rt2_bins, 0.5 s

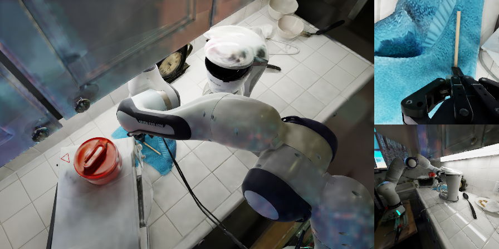R 690 102 29, -5 28 -96, -17 94 28, 3. Camera 276 236 907, 34 -31 -89, -68 -73 -1

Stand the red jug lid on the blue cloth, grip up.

0 128 128 128 127 129 128 140
